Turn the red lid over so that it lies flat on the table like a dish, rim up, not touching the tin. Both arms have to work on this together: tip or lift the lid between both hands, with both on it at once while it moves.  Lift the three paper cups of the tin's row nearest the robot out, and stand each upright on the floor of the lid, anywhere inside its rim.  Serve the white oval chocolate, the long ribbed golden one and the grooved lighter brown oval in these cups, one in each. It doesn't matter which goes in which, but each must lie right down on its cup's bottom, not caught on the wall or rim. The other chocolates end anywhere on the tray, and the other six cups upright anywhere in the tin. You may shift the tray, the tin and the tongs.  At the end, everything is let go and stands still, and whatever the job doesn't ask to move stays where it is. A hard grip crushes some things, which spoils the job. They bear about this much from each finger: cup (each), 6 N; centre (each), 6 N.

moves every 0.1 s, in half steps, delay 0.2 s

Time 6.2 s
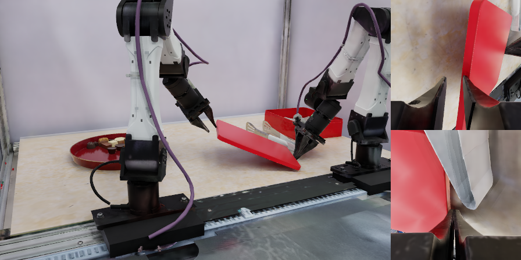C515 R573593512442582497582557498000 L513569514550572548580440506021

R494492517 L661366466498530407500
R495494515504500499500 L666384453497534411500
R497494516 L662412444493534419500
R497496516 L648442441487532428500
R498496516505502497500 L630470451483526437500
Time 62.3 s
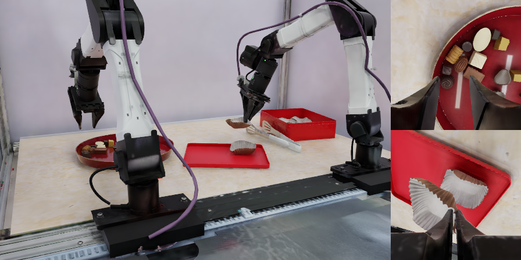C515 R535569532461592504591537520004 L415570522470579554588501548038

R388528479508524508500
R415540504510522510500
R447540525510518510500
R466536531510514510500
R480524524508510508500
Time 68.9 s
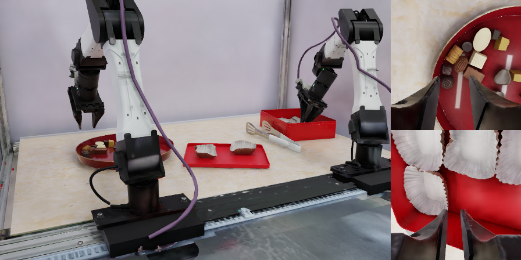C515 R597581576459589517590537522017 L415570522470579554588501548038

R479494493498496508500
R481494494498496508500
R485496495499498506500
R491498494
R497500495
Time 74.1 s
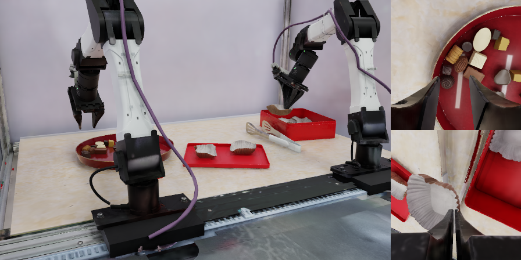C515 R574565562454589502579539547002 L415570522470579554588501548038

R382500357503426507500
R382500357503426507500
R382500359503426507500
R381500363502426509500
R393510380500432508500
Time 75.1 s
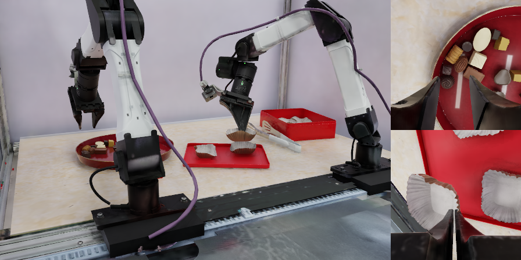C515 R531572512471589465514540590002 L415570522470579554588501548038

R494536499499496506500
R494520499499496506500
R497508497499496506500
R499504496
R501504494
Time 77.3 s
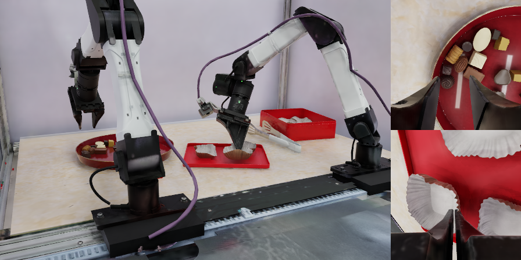C515 R529586509470588463508541591002 L415570522470579554588501548038

R497510503
R498506502
R500506502
R500506500
R500506500
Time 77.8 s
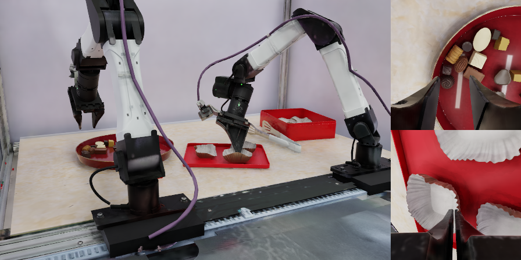C515 R528587510469588463507541591002 L415570522470579554588501548038

R500504500500500498515
R502504500500502498515
R502502500500502498512
hold
hold
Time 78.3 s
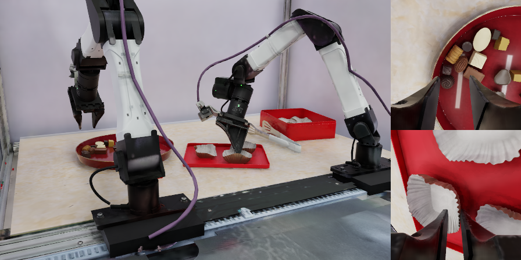C515 R528588510469588463507541591016 L415570522470579554588501548038

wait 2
R501486506
R500474510
R501454515
R498434516
R506400520504504501500
R516376518504506501500
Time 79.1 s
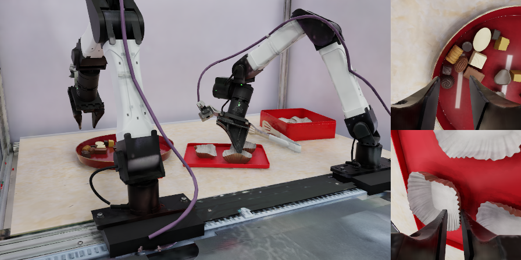C515 R529588510470588463508541591017 L415570522470579554588501548038

R564378533512530492500 L503502507498510500512
R604386550521554486500 L505504513496520499512
R643408565527574479500 L513508534490544500509
R666432565528584474500 L519512551484566498500
R668450566527586469500 L529522564478586497490
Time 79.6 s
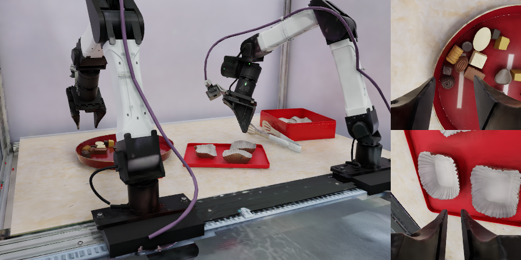C515 R536571517466590472523536590017 L415570523471579554589502545049

R666458565528586467500 L539532564473596494490
R660460564527584469500 L544546549473590492492
R656458561527582469500 L546556535475578492500
R636462551525572473500 L541568507479554491500
R620468541520562476500 L531568497486534491500
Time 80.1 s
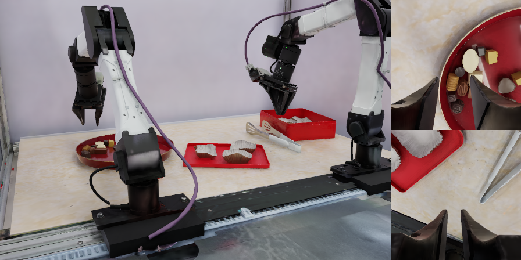C515 R566561531473596505571516568017 L416572537493584555600507503040

R589478526515544481500 L522558493492520492500
R565484512510530484500 L517550496495512493500
R540488503507516487500 L515540497497510493500
R525490497504510491500 L515536497498508491500
R517490496504506493500 L515530499498506491500
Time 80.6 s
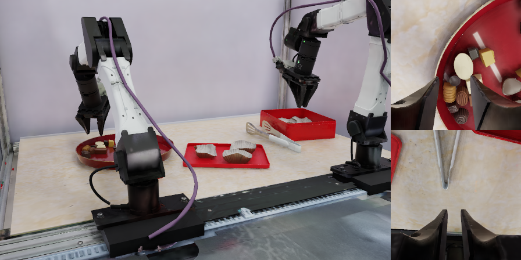C515 R583557539486597520590503543017 L418580537502587549599506486040

R515490495503504495500 L515526499500506492500
R513490495503502495500 L513524499499506494500
R513490495503502495500 L513524499499506494500
R509490496 L511522496497504493500
R507492497 L509516498499502496500
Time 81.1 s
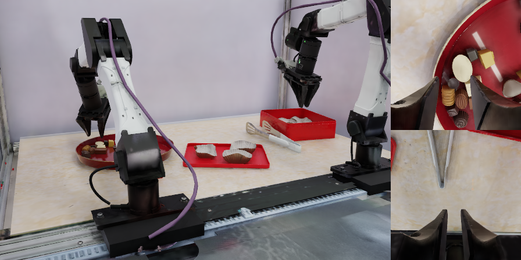C515 R584557539489597521591501541017 L418582537503587549599505485040

R504496499 L506508499
hold
L500494502
L500494502
R497498503 L500494502
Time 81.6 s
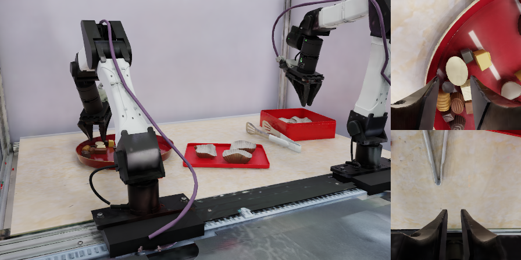C515 R586556538492597522592499540017 L420585537506588548599502483040

R497498503 L500494500
R497498503 L500494500
R497498503 L500494500
R497498503 L500496500
R497498503 L500496500
L500496500
L500496500
L500496500
L500496500
L498494500
L498496500
L498494500
L499496504500504500500
L503496507500510498500
L504496511500514498500
L505496513501516496500
L506502511501514496500
L507514504497510495500
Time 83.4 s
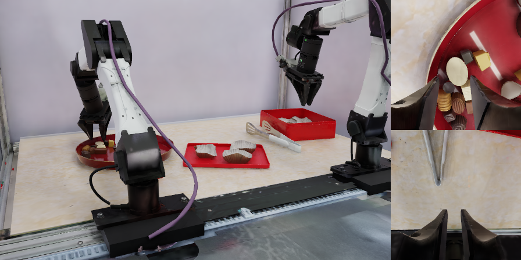C515 R586556539492597523592499540017 L420585537507587548598503481040

L509530498495506495500
L507536497495504495500
L507542497495504493500
L507548497495504493500
L507548497495504495500
L505544497495504495500
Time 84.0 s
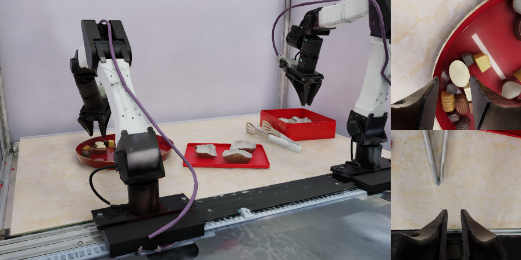C515 R586556539492597523592499540017 L420582539508586550597504477040

L504536499495504495500
L504530501497504495500
L504530501497504495500
L504528501497504495500
L502524500
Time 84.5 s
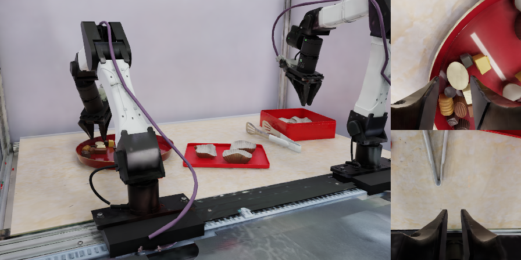C515 R586556539492597522592499540017 L420585538509587549597503477040

L500514502
L497498503
L497488505
L497486505
L497486505
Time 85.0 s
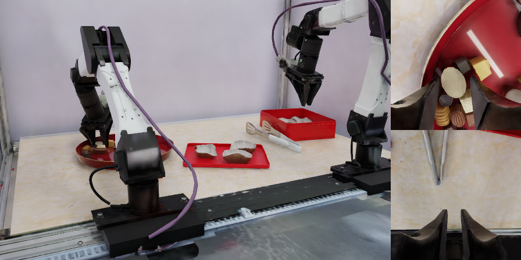C515 R586556539492597522592499540017 L421590538512587547597500475040

L498490502
L498492500
L500494498
L500496498
L500496498
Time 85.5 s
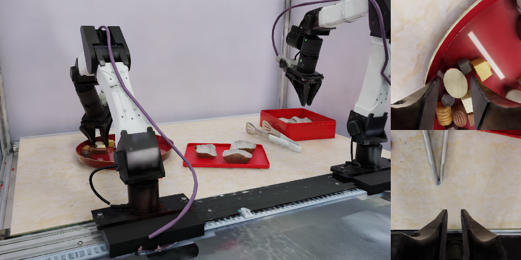C515 R586556539492597523592499540017 L421589539512587548597501475040

L500496498
L500496498
L500496498
L500496498
L500496498
L500496498
L500496498
L500496498
L500496498500498500480
L500496498500498500480
L500496498500498500486
L500498498500500500492
L500496498500500500492
L500498498500500500492
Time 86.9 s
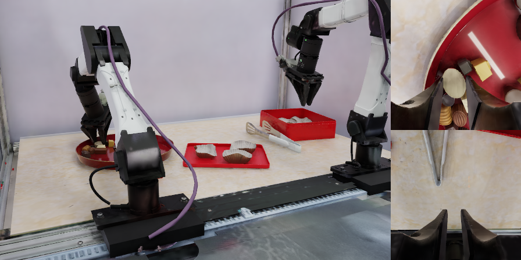C515 R586556539492597523592499540017 L421589539512587548597501475029

L502488498
L505478497500498502490
L507464495
L505450497
L505428489497496503490
L505408485497494503490
L546412477497492503490
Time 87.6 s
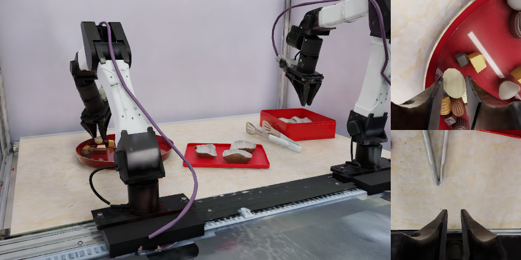C515 R586556539492597523592499540017 L422584538512587548597501475029

L587422470499490504490
L636456469498488502490
L664490471496488499490
L663512487498484502490
L653522493500480502490
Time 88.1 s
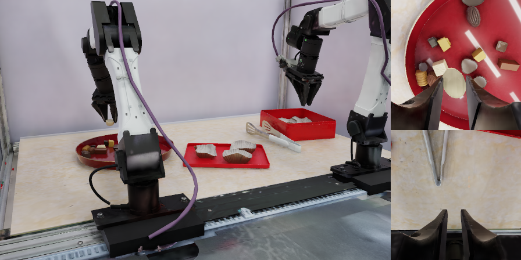C515 R586556539492597523592499540017 L437568531511587548597501476029

L646520496503476503490
L644512495505474503490
L646504498507472504490
L649502500507472504490
L646506500507472504490
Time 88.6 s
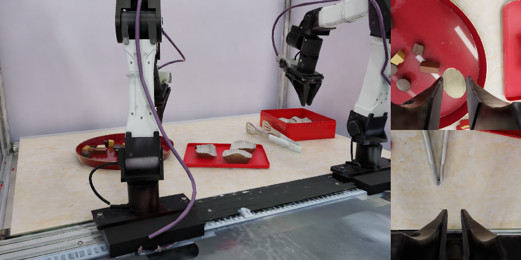C515 R586556539492597523592499540017 L473569525511589545597499478029

L642512497505472503490
L611530498503472503490
L584546502503474503490
L538558513503476505490
L506572518503478507490
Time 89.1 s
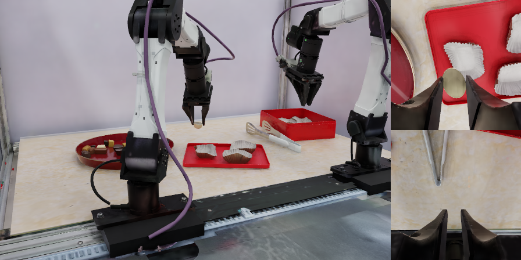C515 R586556539492597523592499540017 L505568520511588547598498482029

L489568520500482508490
L488556518500488508490
L489542520501490506490
L489536520501492506490
L490538516501492506490
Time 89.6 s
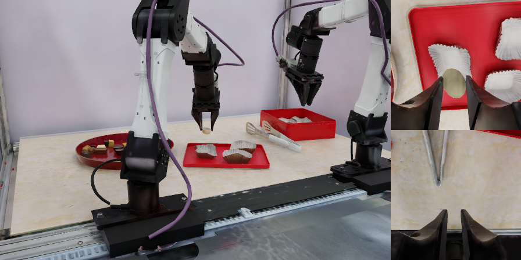C515 R586556539492597523592499540017 L509572520508587548599497488029

L490538516500492508490
L491536512499494506490
L492526507499496506490
L495510503
L498498502
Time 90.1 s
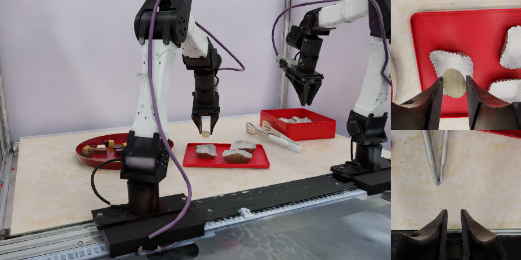C515 R586556539492597523592499540017 L509576522505587548600500491029

L500494502
L500496500
L500496498
L502496498
L500496498
L500496498
hold
L500496498
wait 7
L502504490500506498490
L503512484500512498490
L503522478500516498490
L506524481502518498490
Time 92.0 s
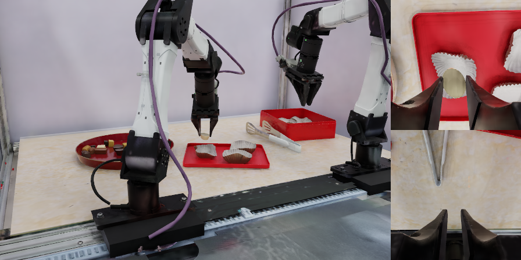C515 R586556539492597523592499540017 L508578522503588548600501491028

L509524496505514497490
L511524507507512495490
L511520515509508496490
L511524515509506496490
L510518512507504495490
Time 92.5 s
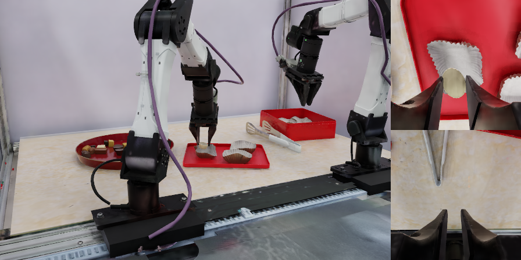C515 R586556539492597523592499540017 L507583517505589545599502486028

L508516512505504497490
L508512510
L508510510
L507512508
L507512508
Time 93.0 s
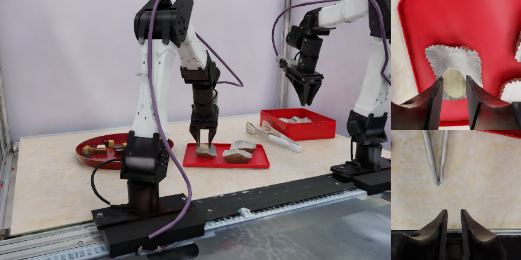C515 R586556539492597523592499540017 L507584518506588548599501485028

L507512506
L503512503
L500512498
L500508498
L500504498
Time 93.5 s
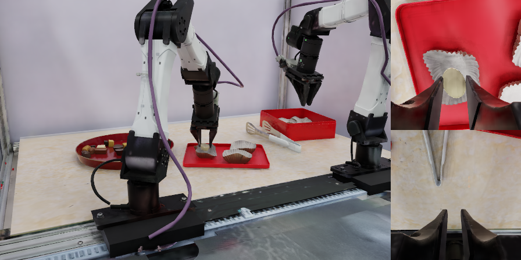C515 R586556539492597523592499540017 L508585519508587549599500484028

hold
hold
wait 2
L498500498500500500514
hold
hold
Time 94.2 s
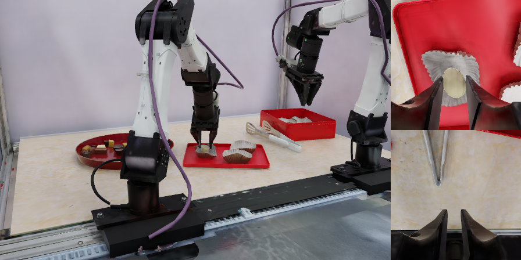C515 R586556539492597523592499540017 L508586519508587548599500483029

L500498500500500500492
L500498500500500500491
L500498500500500500493
hold
hold
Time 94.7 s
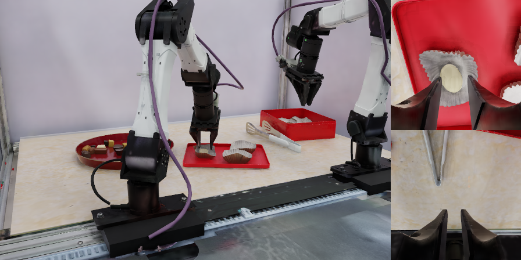C515 R586556539492597523592499540017 L508586519508587548599500483033

hold
L500484500
L500470500
L500442500
L500414502
L474388508504486499500
L446372511508472500500
L390402508508446502500
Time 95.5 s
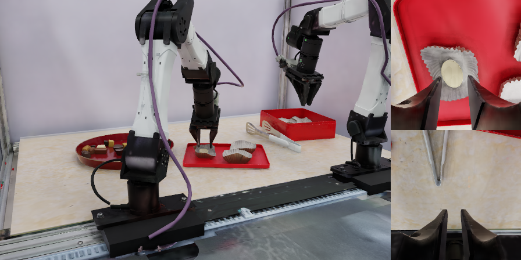C515 R586556539492597523592499540017 L508583518507589546599501483033

L343440506506424501500
L308474505505408505510
L299492500505400507510
L304498495505400507508
L309496494507400508500
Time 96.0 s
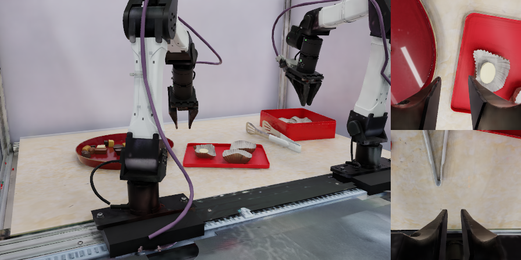C515 R586556539492597523592499540017 L487571522492586550599500516038

L308498496507400508500
L308500498504398509500
L308500505504398509500
L308498507506398510500
L314496500506402510500
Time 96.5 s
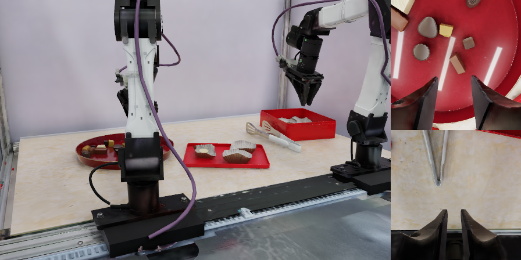C515 R586556539492597523592499540017 L451573524464585539574500568042

L321496495504406509500
L354508492502420509500
L387522493500434508500
L435538488496456507500
L466546488494472507500
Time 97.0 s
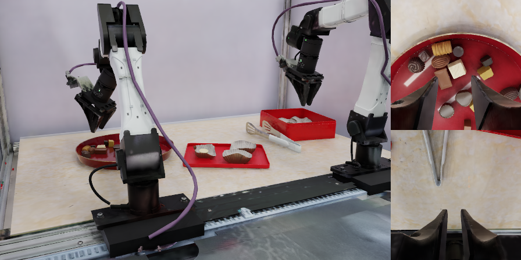C515 R586556539492597523592499540017 L418575528447582519529497596042

L482540490494484507500
L483532492498488508500
L483520492498490508500
L486514491498490508500
L484508490498490508500
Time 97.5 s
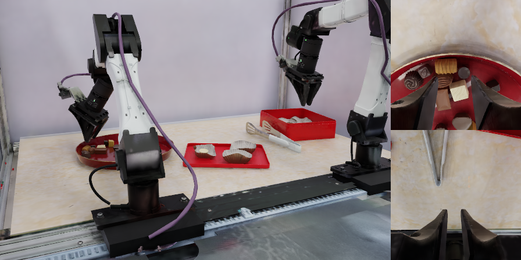C515 R586556539492597523592499540017 L413582529446583512518498598042

L484506490496490507500
L486506489496492507500
L487506487496492507500
L488504489496492507500
L490502490497494505500
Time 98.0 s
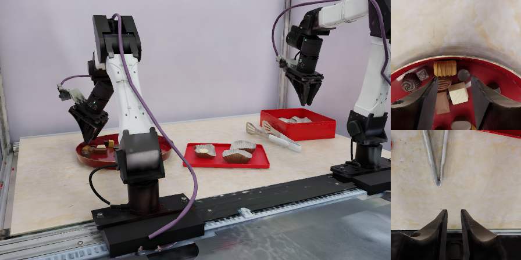C515 R586556539492597523592499540017 L413584529445583512517497599042

L493502494
L497500495
hold
hold
hold
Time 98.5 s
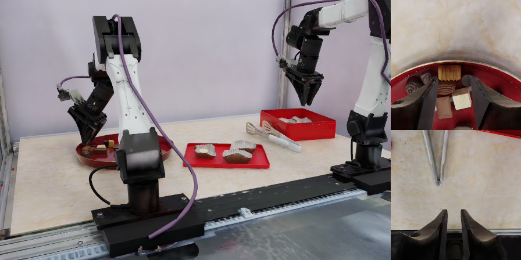C515 R586556539492597523592499540017 L411584528442581509514499599042

hold
L499500496498504502500
L495500493497506505500
L494502490496508507500
L491496494496510509500
L489486502500510510500
L490478508502508509500
L494486507503506505500
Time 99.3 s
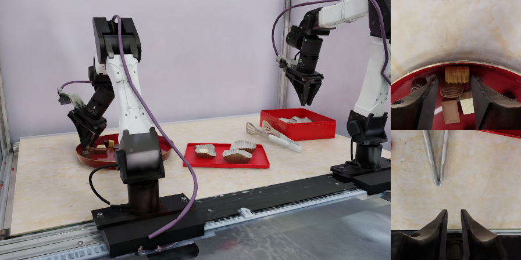C515 R586556539492597523592499540017 L411587525441581506515503599042

L499494506503506503500
L499502506503504503500
L501508506504506501500
L505506505502506498500
L507504504500506498500
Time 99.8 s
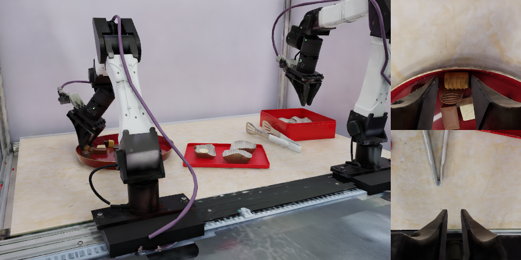C515 R586556539492597523592499540017 L409587526438578507515503599042

L510502502499508496500
L512502503499508496500
L512502503499508496500
L510502502499508496500
L510502502499506496500
L510502502499506496500
L510502502501506496475
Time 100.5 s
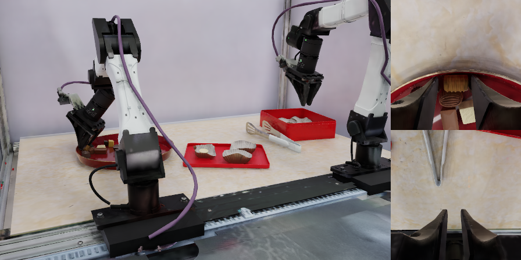C515 R586556539492597523592499540017 L409588526437577508515502599042

L510502502501506496475
L510500500499504496481
L508498502501502496488
L508498502501500496488
L506498499500500498488
